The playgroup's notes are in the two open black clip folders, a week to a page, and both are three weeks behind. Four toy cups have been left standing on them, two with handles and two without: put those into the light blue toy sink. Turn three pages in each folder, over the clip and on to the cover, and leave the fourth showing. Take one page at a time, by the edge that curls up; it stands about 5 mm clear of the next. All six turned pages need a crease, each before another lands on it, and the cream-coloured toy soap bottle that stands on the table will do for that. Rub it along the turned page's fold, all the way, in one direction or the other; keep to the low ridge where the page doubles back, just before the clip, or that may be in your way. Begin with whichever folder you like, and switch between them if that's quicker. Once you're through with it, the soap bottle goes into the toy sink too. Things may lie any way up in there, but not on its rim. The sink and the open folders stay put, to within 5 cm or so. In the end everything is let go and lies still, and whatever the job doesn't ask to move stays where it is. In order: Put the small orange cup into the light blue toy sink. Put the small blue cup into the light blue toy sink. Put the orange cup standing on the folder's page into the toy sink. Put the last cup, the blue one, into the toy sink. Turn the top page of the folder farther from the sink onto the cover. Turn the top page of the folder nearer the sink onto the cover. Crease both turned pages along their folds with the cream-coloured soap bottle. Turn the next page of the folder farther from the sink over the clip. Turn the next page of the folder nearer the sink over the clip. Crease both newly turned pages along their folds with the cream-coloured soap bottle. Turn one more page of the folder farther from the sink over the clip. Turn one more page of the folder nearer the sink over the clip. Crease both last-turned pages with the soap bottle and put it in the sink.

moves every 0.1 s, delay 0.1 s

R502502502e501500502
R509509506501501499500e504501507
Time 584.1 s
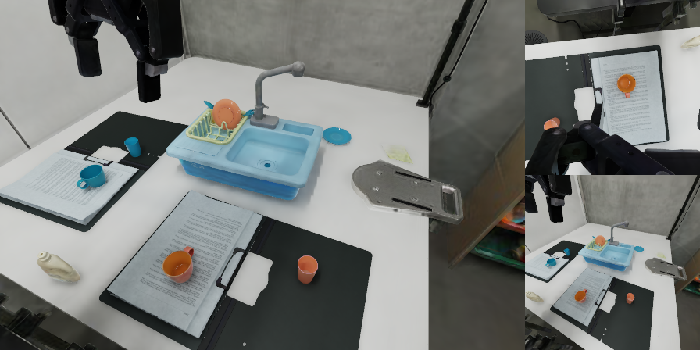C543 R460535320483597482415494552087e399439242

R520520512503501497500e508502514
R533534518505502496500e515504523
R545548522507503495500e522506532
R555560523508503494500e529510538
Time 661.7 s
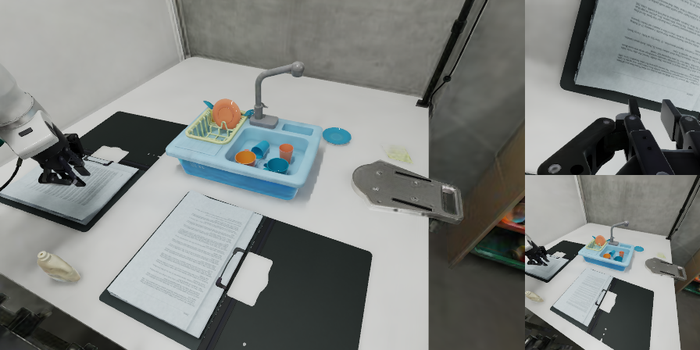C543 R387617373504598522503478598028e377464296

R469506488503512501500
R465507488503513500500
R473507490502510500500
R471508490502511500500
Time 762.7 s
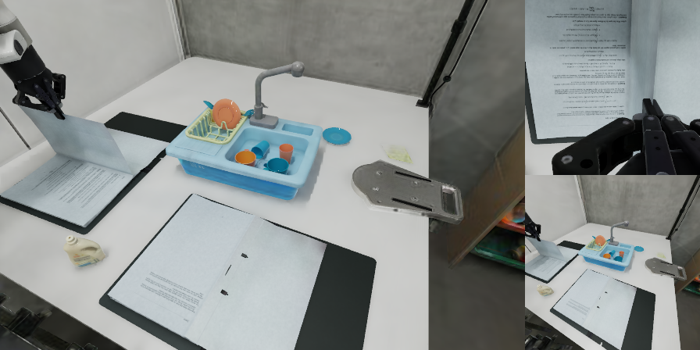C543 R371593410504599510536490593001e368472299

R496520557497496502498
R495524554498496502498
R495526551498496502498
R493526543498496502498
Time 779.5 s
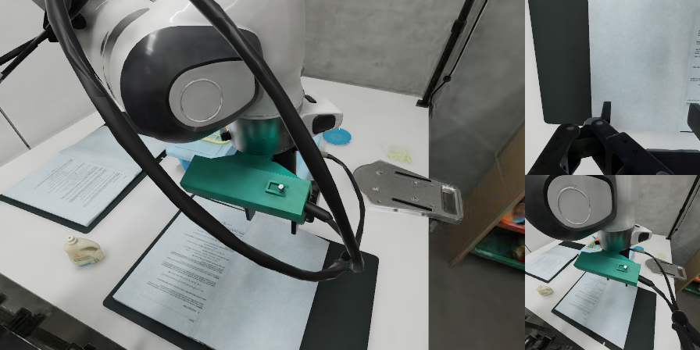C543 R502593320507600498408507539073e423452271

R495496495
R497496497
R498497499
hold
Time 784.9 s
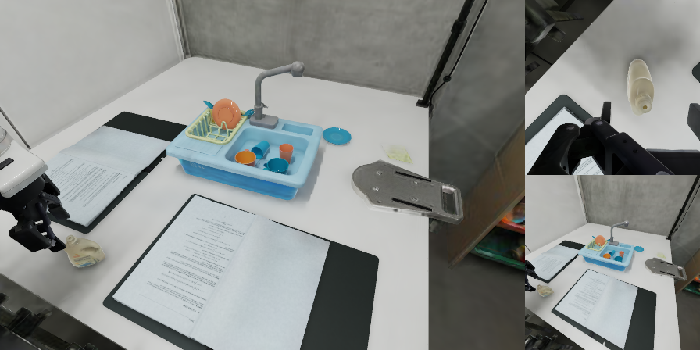C543 R401615331505600504463498593073e386451281

R505530505
R504527507
R503526507
R503524507
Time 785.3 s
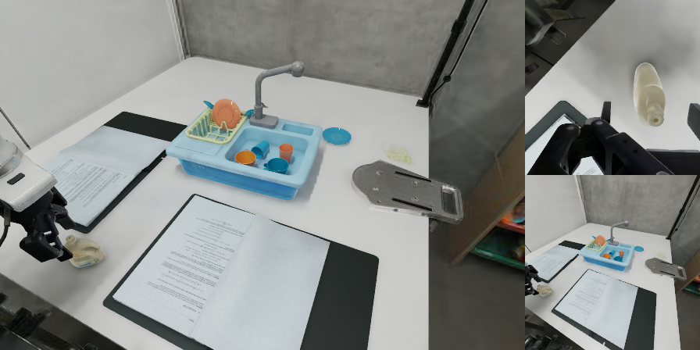C543 R401621330506600503463499593073e388455288

R503523506
R503522506
R502521506
R502521505
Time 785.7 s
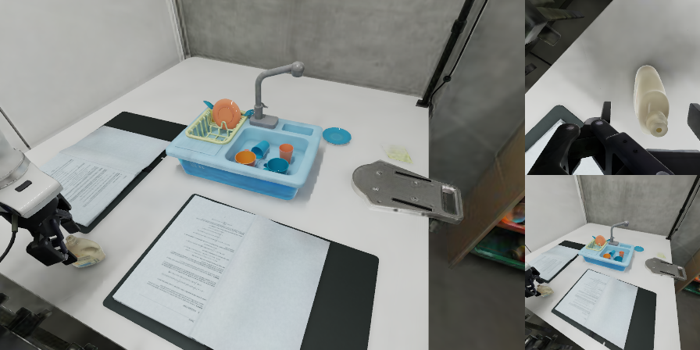C543 R402624330506600503463499593073e388459292

R502519505
R502516505
R502513505
R502511505500500500460
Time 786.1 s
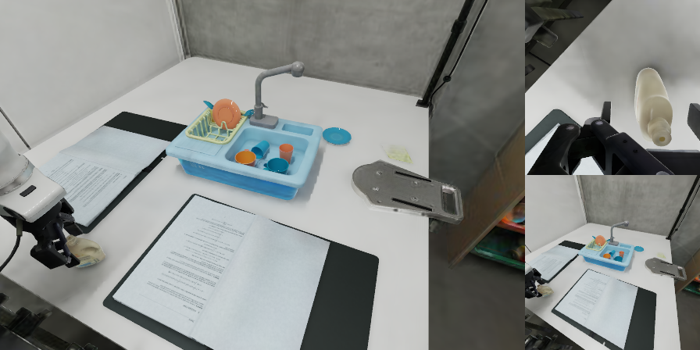C543 R402627330506600503463499593073e389461294

R502510505500500500460
R502509504500500500460
R502507502499500500460
R501504501499500500460
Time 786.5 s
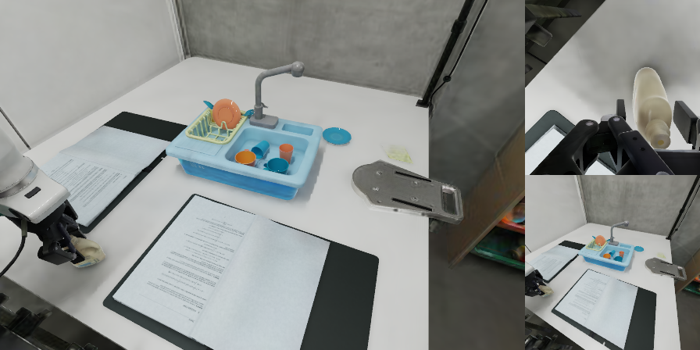C543 R402629331506600503464499593045e389462296

R500501501500500500460
R499499500500500500469
R499499500500500500471
R499499500500500500471
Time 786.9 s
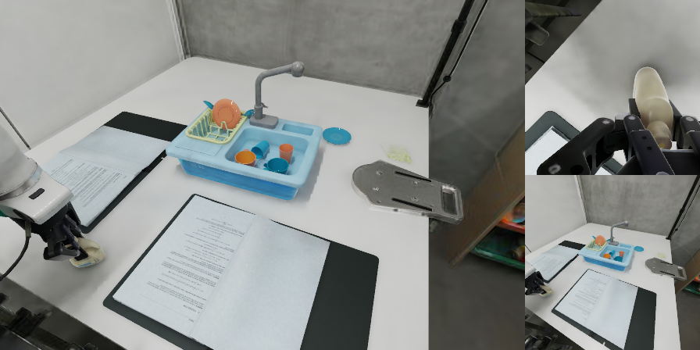C543 R402630332506600503464500593028e389463297

R499499500500500500471
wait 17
R501483499
R501468499
R513461492500504500490
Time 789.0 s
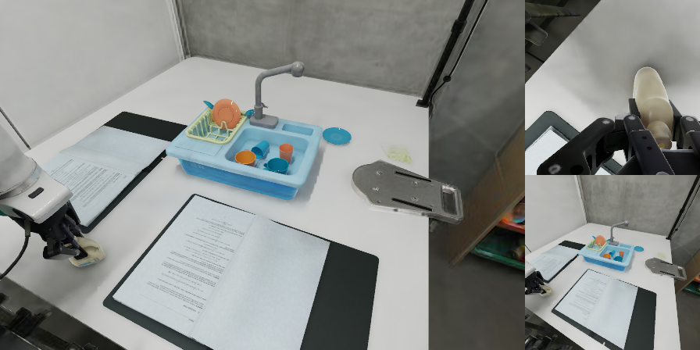C543 R403628332506600503463500593028e389462295

R522459484500508499490
R526466479500510499490
R533477474499512499490
R535487473499514499490
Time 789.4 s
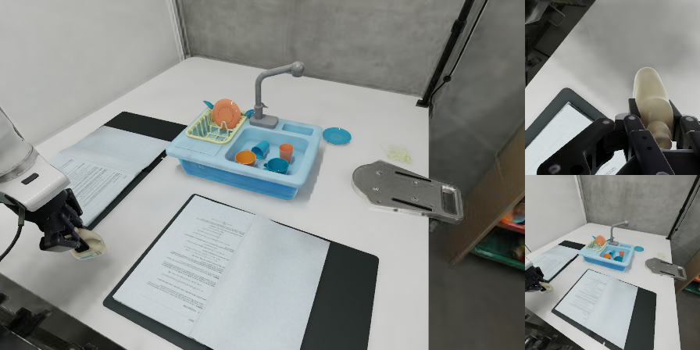C543 R409620330508600503470500595028e388456288

R538494473500515499490
R540498473500516499490
R543499473501516499490
R545498475501516498490
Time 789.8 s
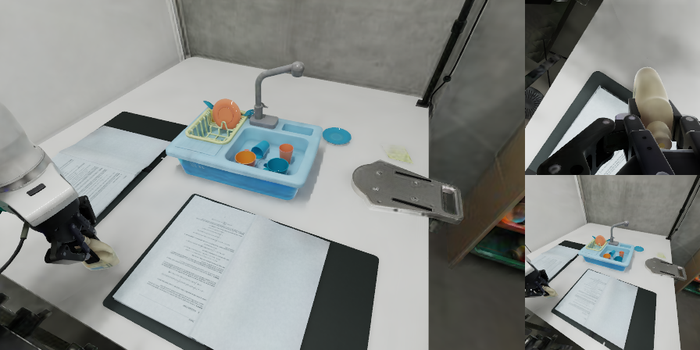C543 R421619322510600500486502599028e393454286

R546499475501516498490
R545499475501516497490
R544500476502515497490
R544501475502515497490
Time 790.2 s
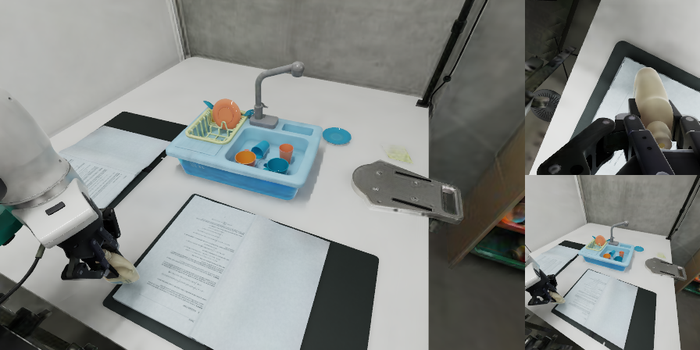C543 R432619315511599498499502600028e398454285

R545503474501516497490
R545504473501516497490
R546505473500516496490
R546506473500515496490
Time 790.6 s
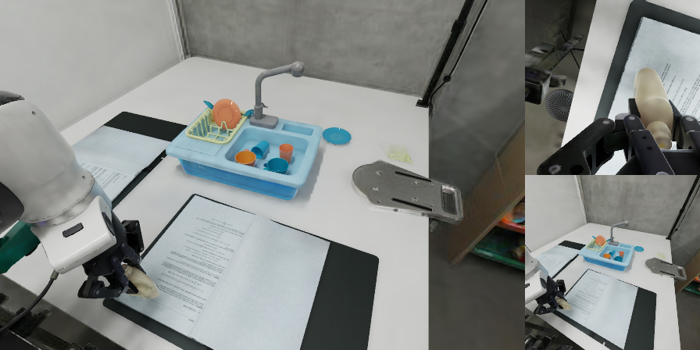C543 R445618307512599497517501599028e405454284

R544507475500514496490
R535507483500511497490
R531507486500509497490
R528507489500508497490
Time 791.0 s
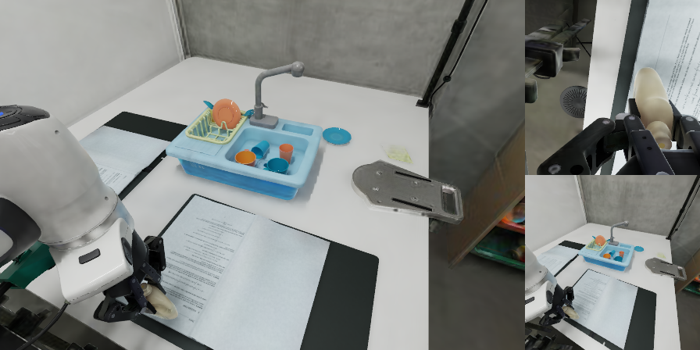C543 R454619300513599495528501596028e411455284

R527506489500508497490
R525506490500507497490
R524506491500506497490
R521505493500505497490
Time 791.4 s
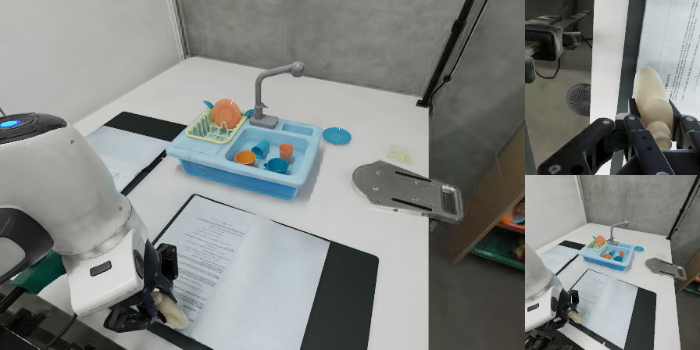C543 R458620297514599494534501594028e413456284

R520505493500505497490
R519505494500504497490
R518505494500504498490
R518505494500504498490
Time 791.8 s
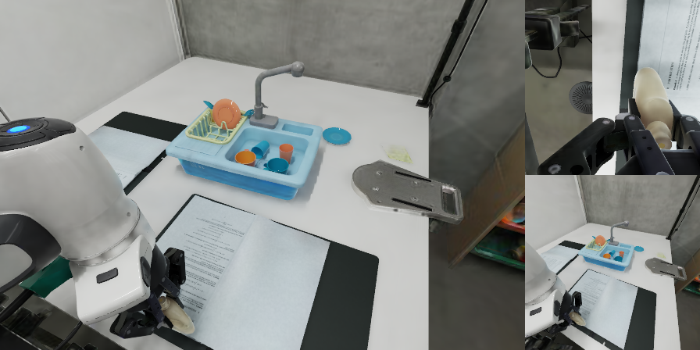C543 R461620296515599493537501593028e415456284

R516505495500503498490
R513505496500502498490
R511504498
R510504499
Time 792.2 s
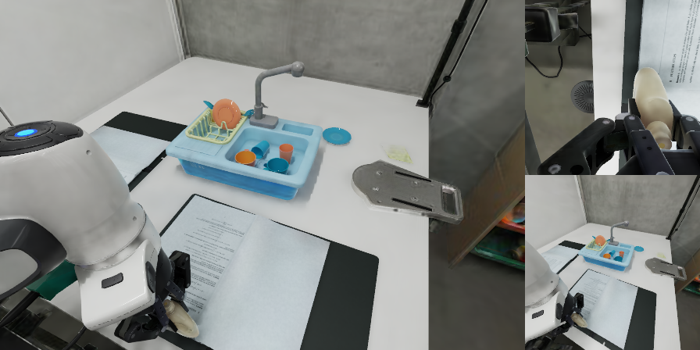C543 R463620295515599493539501592028e416457284

R509504499
R509504499
R508504499
R506504499
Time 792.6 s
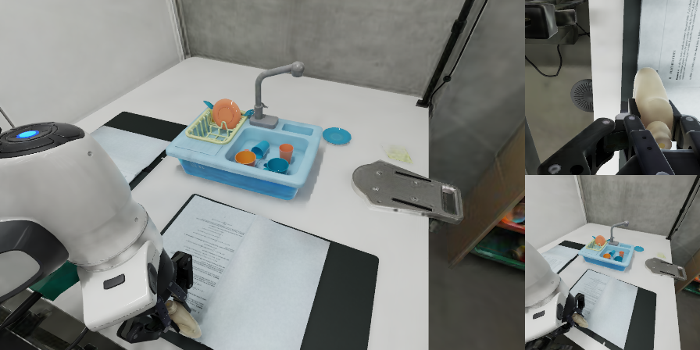C543 R464621294516599493540500591028e416457284

R503502500
hold
hold
R498499501
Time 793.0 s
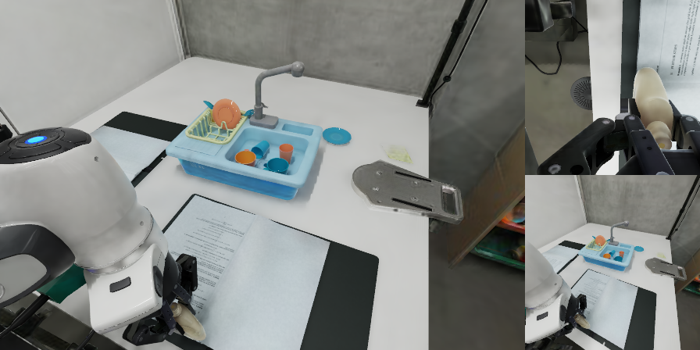C543 R466622294516598492540500591028e417459285

R499499501
R499499500
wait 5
R499505500
R499512500
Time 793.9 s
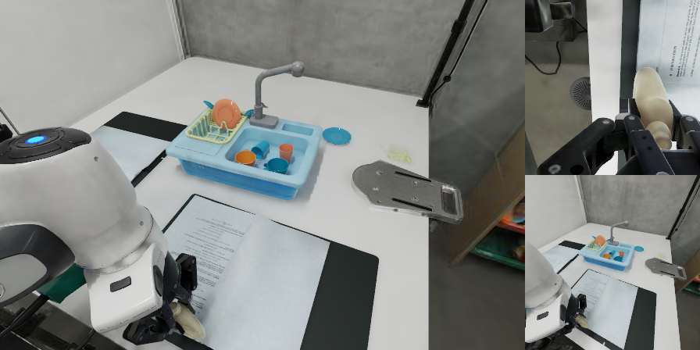C543 R466622294516598493540500592028e418459285

R499514499
R501516498
R502516498
R502515500
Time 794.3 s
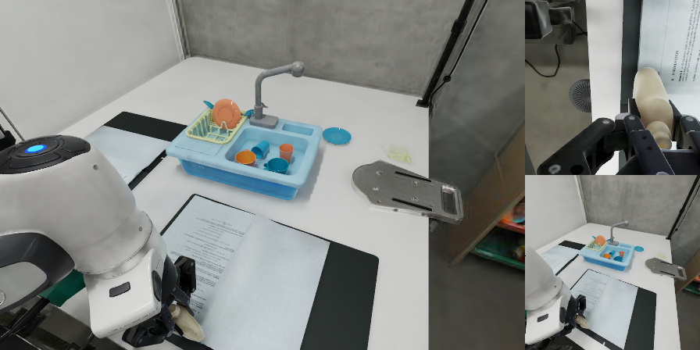C543 R465624294516598493540499592028e420460286

R503514503
R504513506
R507511512
R509511519
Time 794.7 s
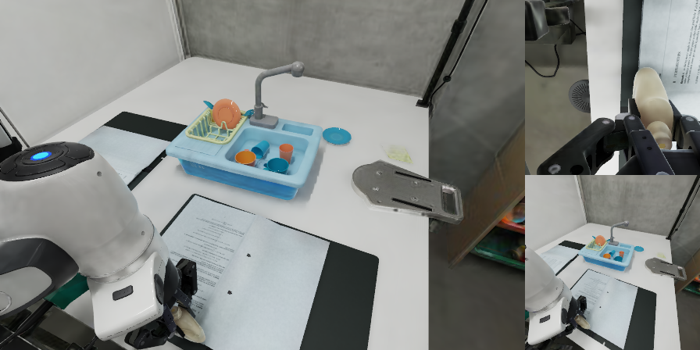C543 R465625294516598494540499592028e422462287

R511511524
R511511526
R511511526
R512511525
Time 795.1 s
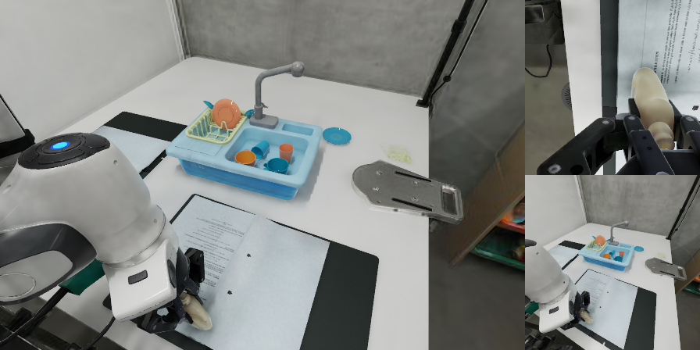C543 R468626301517599495539498592029e421462288

R512511524
R512510523497502500490
R512510523497502500490
R512510523497502500490
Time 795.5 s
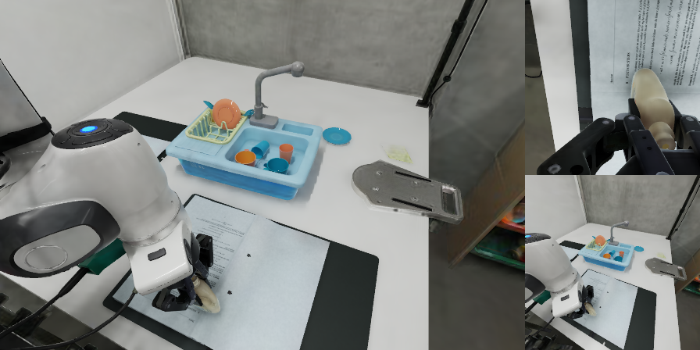C543 R471626308516599495538498592028e419464290

R512510523498502500490
R513509523498502500490
R513509522497502499490
R513509522497502499490
